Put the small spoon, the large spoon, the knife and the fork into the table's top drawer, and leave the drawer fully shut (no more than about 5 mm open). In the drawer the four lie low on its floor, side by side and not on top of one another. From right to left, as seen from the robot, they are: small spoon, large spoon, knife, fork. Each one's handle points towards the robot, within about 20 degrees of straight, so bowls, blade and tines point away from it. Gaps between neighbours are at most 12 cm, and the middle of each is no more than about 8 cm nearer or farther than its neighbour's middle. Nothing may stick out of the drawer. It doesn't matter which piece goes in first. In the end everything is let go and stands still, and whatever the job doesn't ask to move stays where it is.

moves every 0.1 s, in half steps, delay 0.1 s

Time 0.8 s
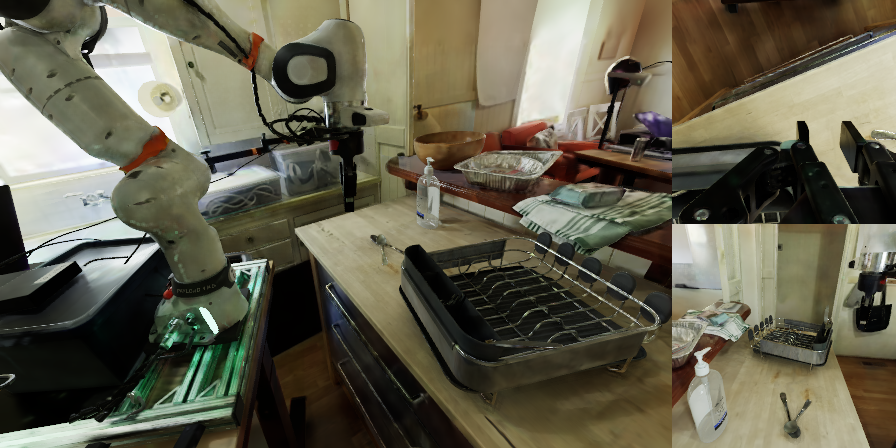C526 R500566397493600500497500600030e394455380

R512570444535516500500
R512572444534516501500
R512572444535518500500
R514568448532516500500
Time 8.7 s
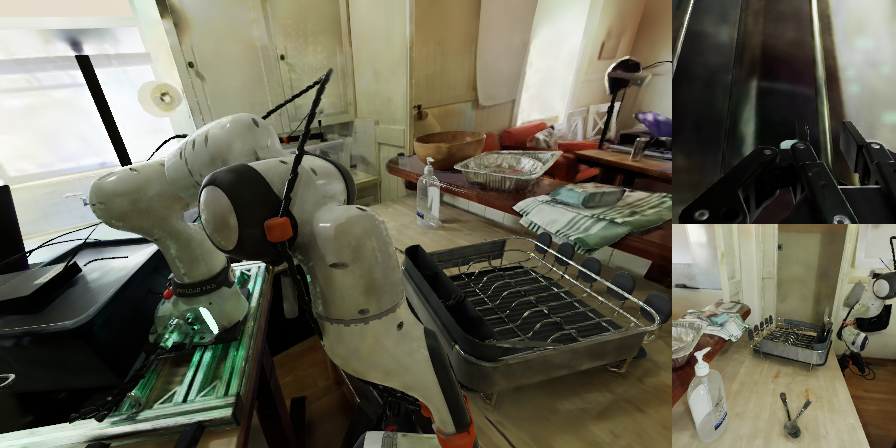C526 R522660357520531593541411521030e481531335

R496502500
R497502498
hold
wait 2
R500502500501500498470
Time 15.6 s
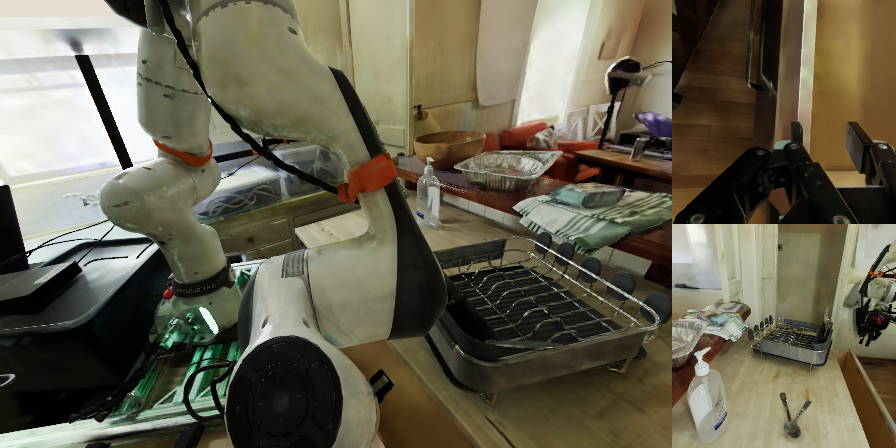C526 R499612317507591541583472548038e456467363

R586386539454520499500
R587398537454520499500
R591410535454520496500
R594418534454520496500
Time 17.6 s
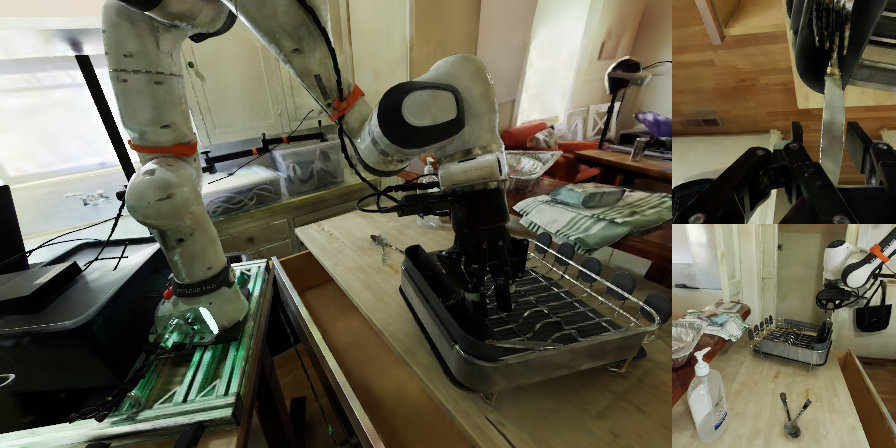C526 R549577326504589454595510528038e446459379

R525486508488506505500
R524486510488504505500
R524486510488504505500
R520490509491504504500
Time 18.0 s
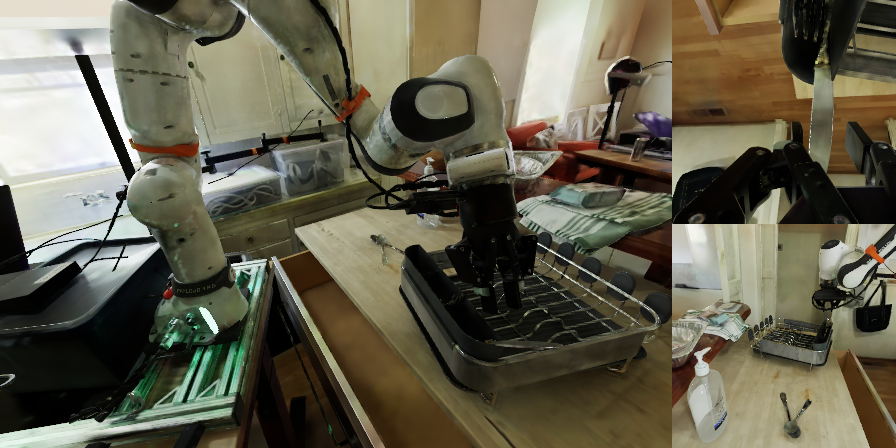C526 R551576326503587450596512526038e448460381

R516492509494502503500
R511494509495502504500
R507494509
R506494510
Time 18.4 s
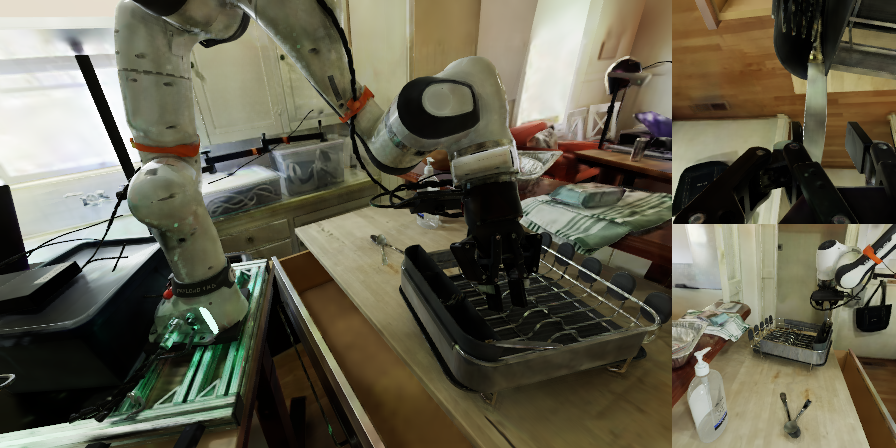C526 R553576326502586449596513525038e450461382

R506494510
R506496510
R505498508
hold
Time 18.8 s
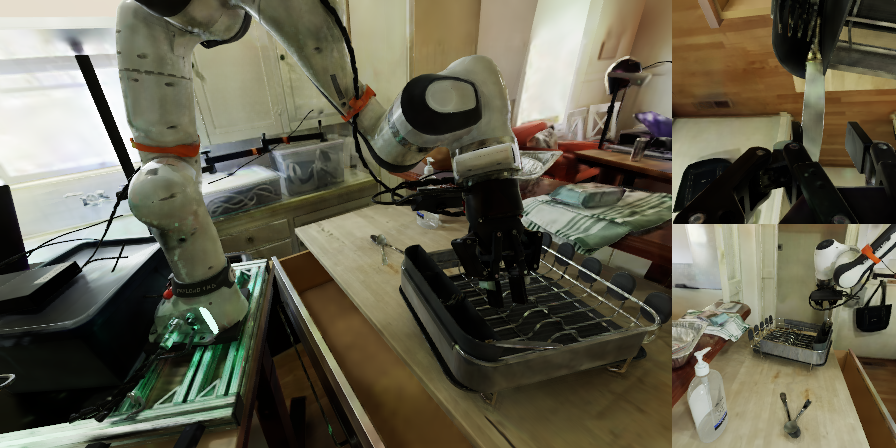C526 R553575327501585448596514525038e450461383

hold
hold
hold
hold
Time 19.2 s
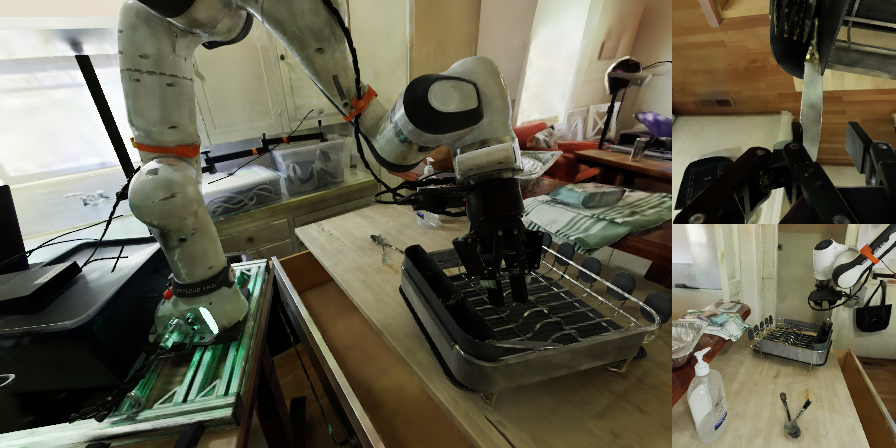C526 R553575327500585447596515525038e451462383

hold
R499520486501502498506
R498536476501504498506
R500548468
R505552468
R507548472
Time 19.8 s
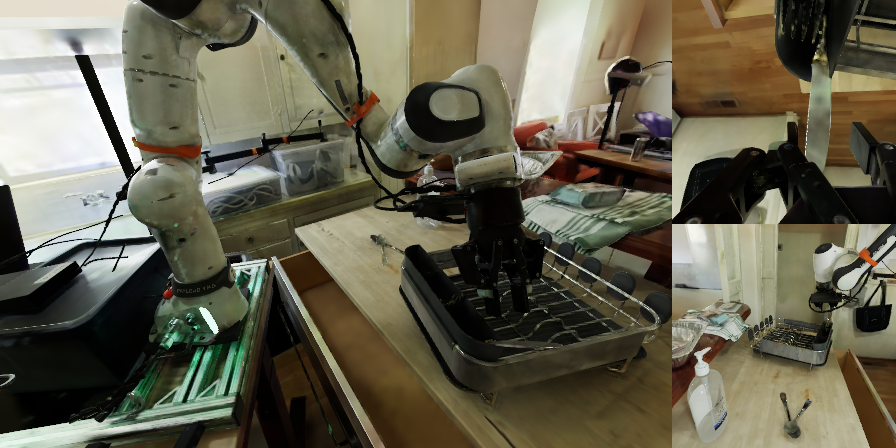C526 R552580324498585447596516522044e453463383

R510540478
R510530483
R512520488
R511516490
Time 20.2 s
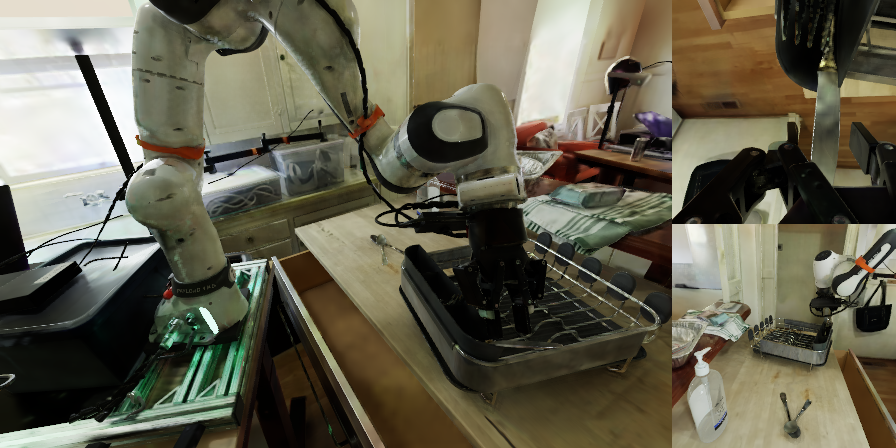C526 R552584321498585447596517522044e457465383

R511516490
R512520488
R510522487
R510520487
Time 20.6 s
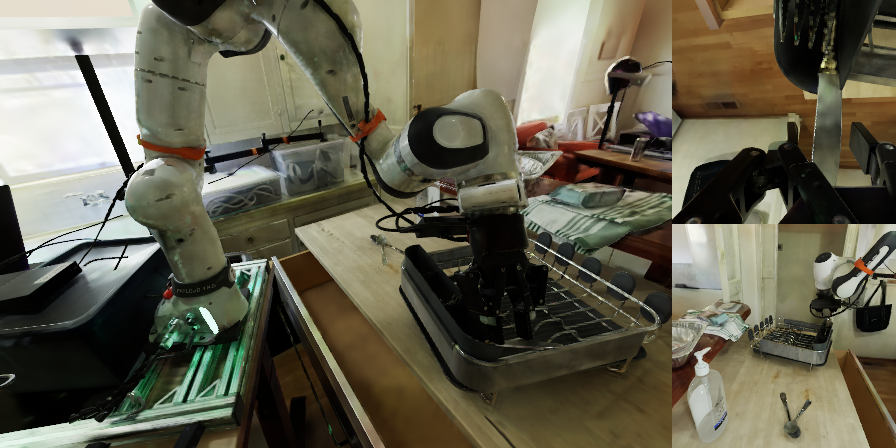C526 R552586320498585447596516522044e458465383

R510514492
R510510494
R511506497
R511504497
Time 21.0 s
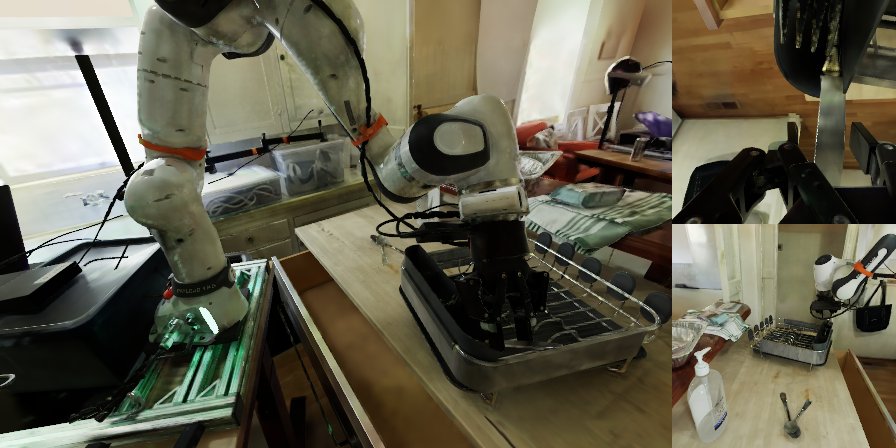C526 R552587319498585447596516522044e459466383

R511504497
R508504498
R504504498
hold
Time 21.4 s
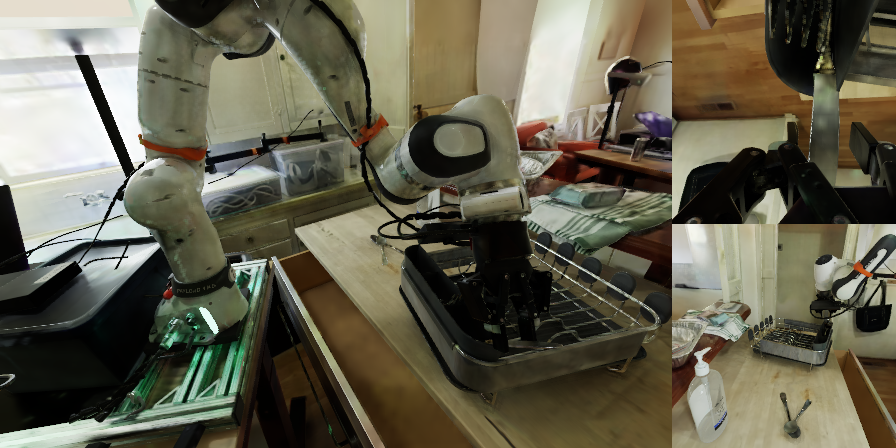C526 R553588319500585447596514522044e459466383

hold
hold
hold
hold
R499500502502500501460
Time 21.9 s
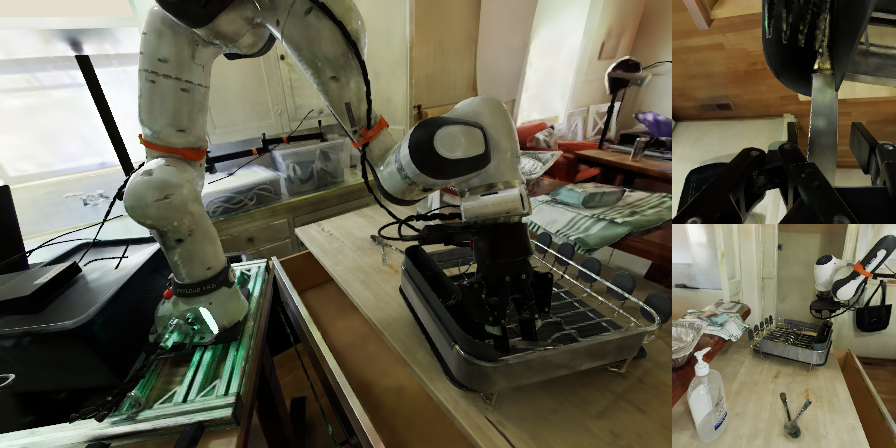C526 R554588319500585447596514523044e460467383

R499500502502500501460
R499498502500500500460
R498498499500500500469
R498498499500500500478
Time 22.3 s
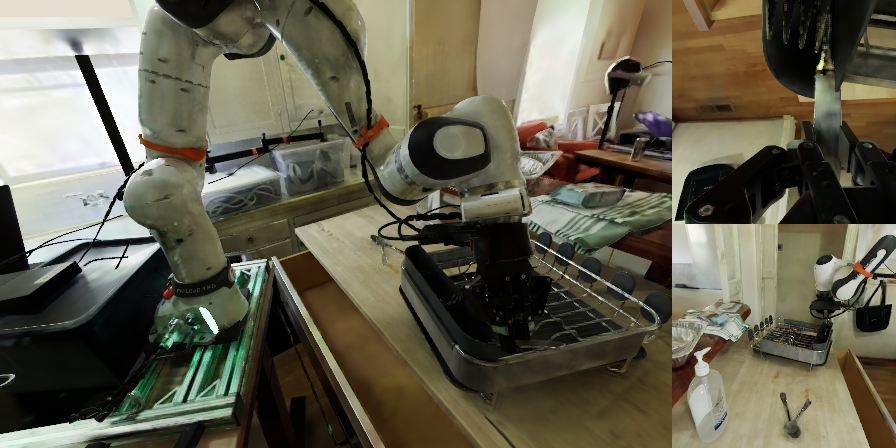C526 R553588319500585448596514523022e460466383

R498498499500500500479
R498498499500500500479
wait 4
R499486497
R500472496
R505454484
R509436473503500502490
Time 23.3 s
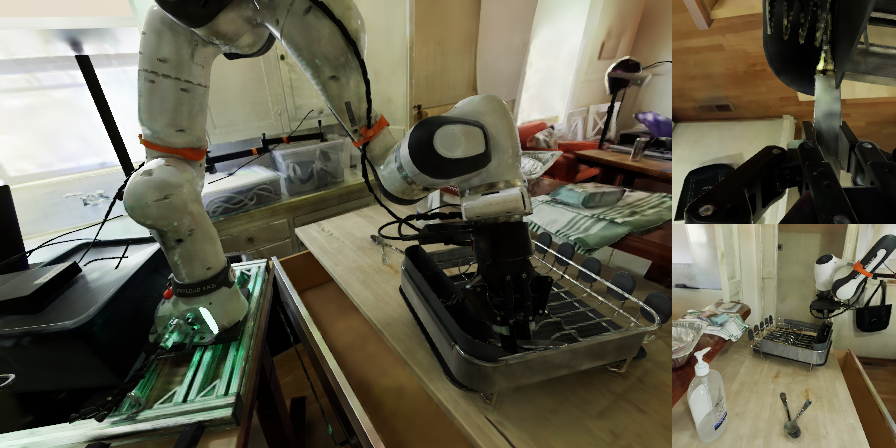C526 R554587318501585448596513523021e459466382

R514422457509500505490
R516412445512502507490
R519410439514502508490
R522410439516502509490
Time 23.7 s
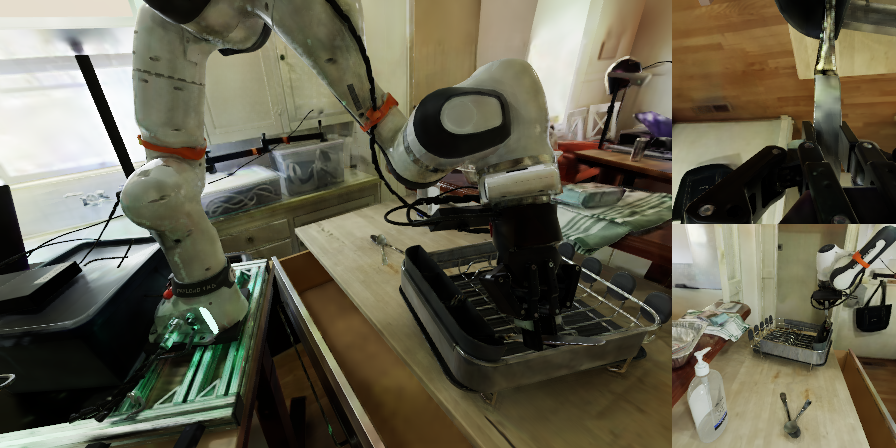C526 R556575309500588452596513524021e457465379

R525414442517502510490
R528416445517500510490
R523444465512500507490
R519472483508500507490
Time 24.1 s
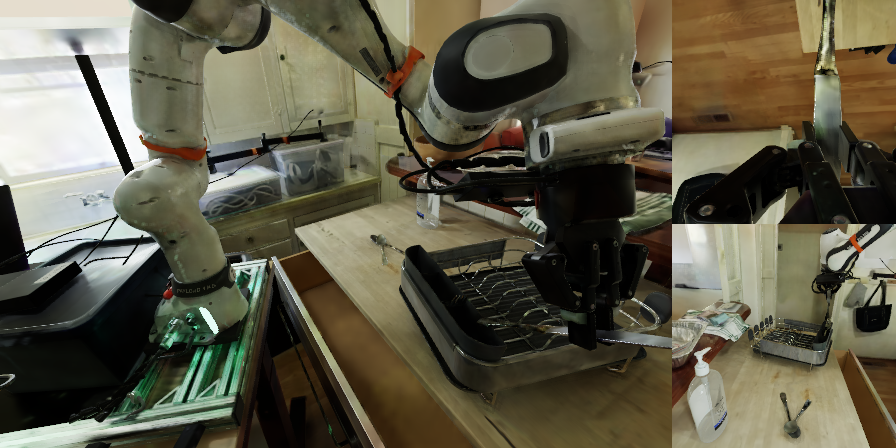C526 R559562299498591460596513525021e457465375

R513500501503502506490
R511512509500502507490
R510512511500502507490
R508508507501502505490
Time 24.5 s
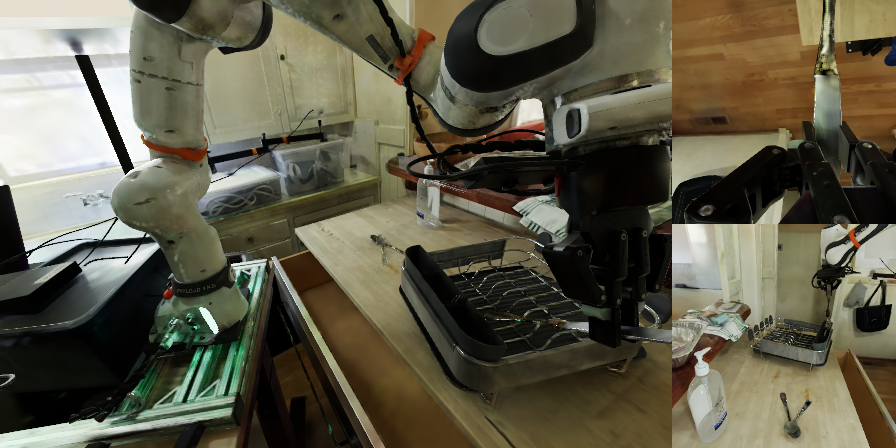C526 R560561299497592461595515526021e458466374

R507502504
hold
hold
hold
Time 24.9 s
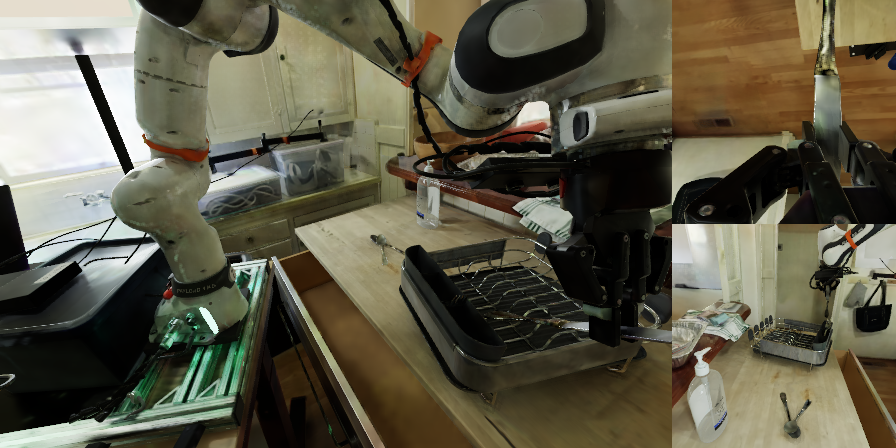C526 R561562300495592461595516525021e460467375

hold
hold
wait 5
R473462507512496503490
R450422515527492505490
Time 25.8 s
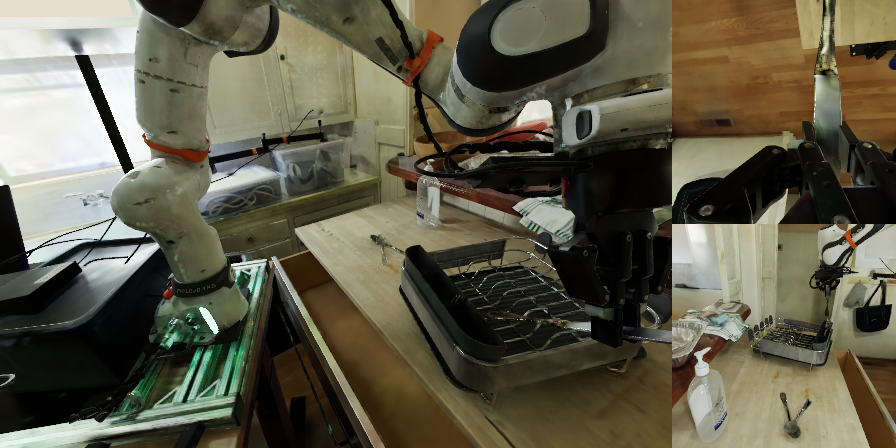C526 R560562300494592462595517526021e458466374

R437420537530492504490
R432428557530492501490
R431454578528492500490
R447484566519494499490
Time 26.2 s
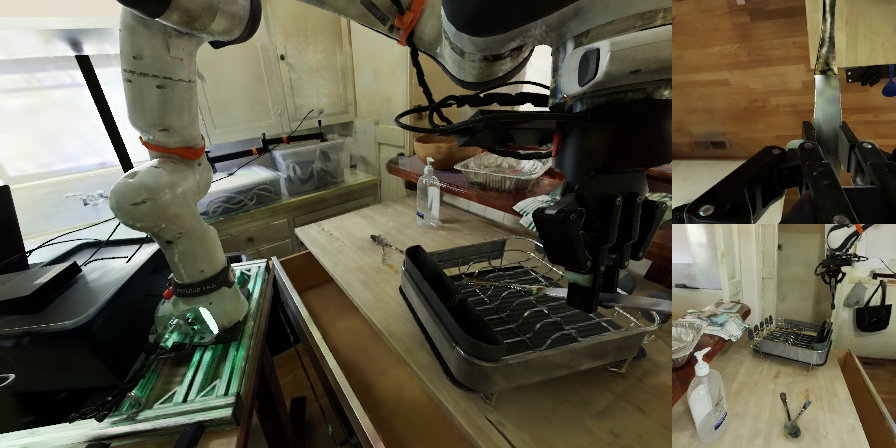C526 R553550305493597476594515531021e451462373

R449506572516494500490
R448518576513496501490
R442524587515496502490
R451518571512498500490
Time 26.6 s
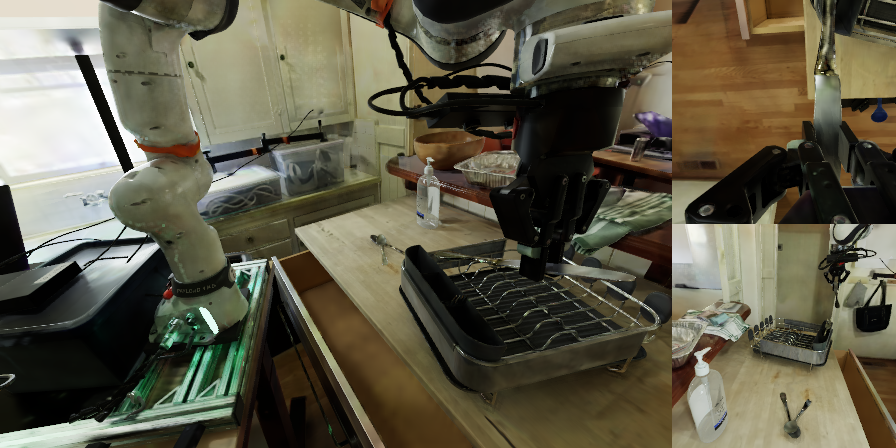C526 R547551314493598483593513536021e444459373

R451516576512498500490
R448518581513500498490
R445522590513500498490
R452520574510502499490
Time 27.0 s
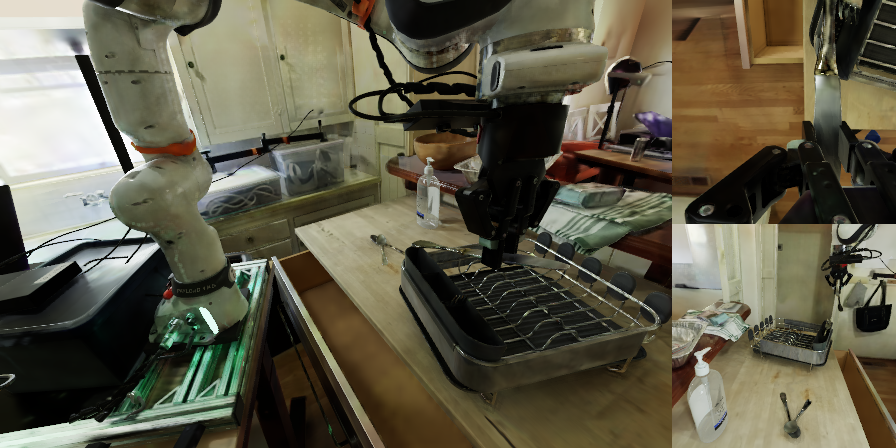C526 R542553325492599489591512539021e438457374

R454522575508502498490
R453526579509504496490
R451530587511504497490
R461524570508504495490
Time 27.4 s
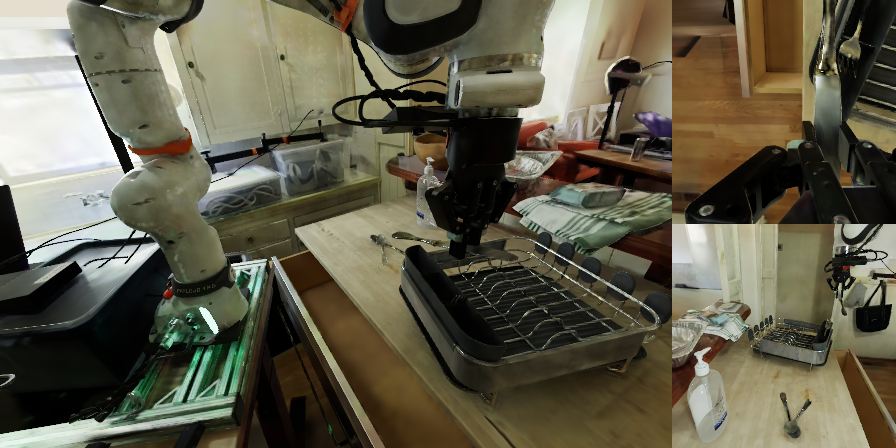C526 R536556335490599494590511542021e432455374

R461528570508504495490
R462532573509504493490
R460538583509504493490
R468532567506506494490
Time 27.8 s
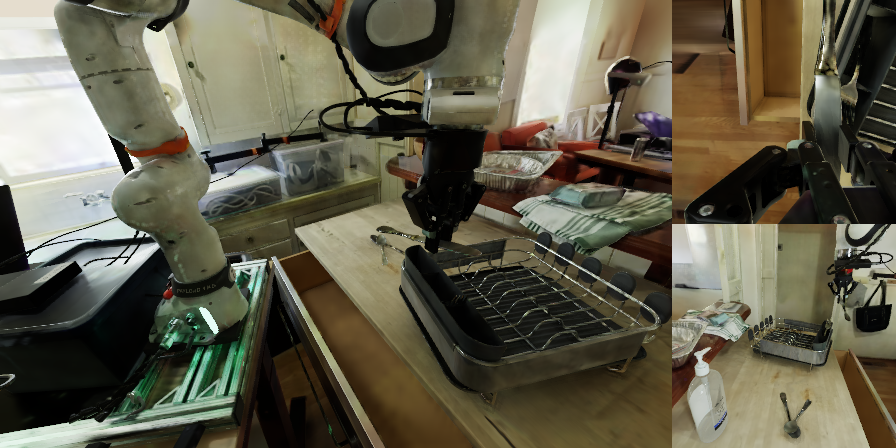C526 R531560345490599498589510544021e427454374

R468536570506506494490
R467538571509506493490
R464546581509504493490
R471536564506504494490
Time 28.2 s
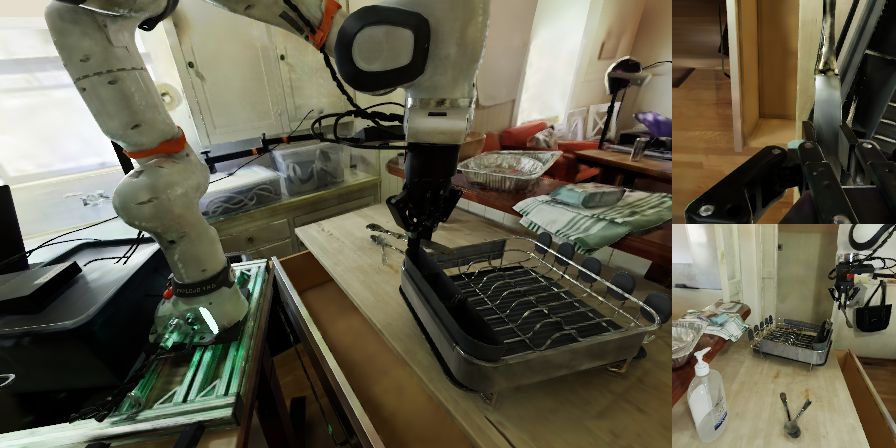C526 R527565355489599502589509545021e424453374

R470540566506506494490
R471544569506506494490
R469550577508506495490
R473542561506506494490
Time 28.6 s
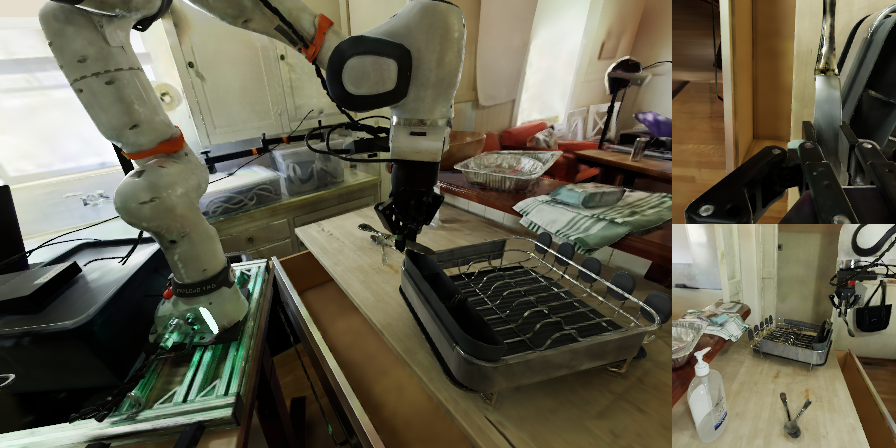C526 R523571365489599506588507547021e422453375

R473544561506506494490
R474548564506506494490
R471556573508506495490
R475546558505506496490
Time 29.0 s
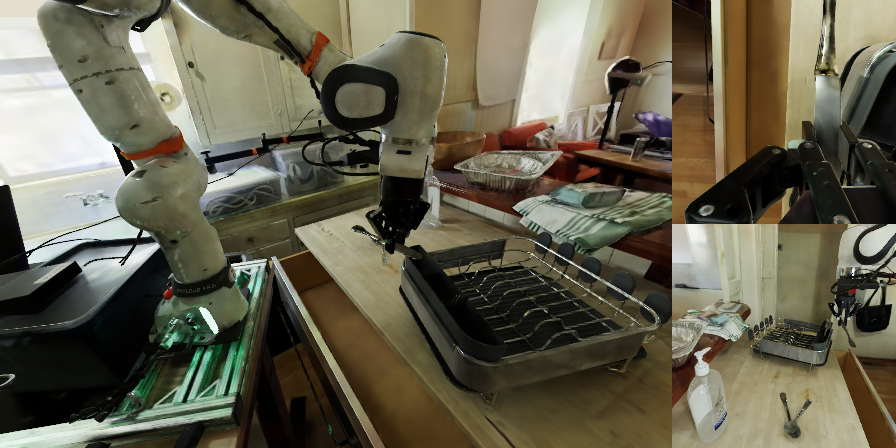C526 R520577374489599509588505548021e422453376

R477550559504506498490
R479556560504506498490
R479566567504508498490
R484558551502508497490
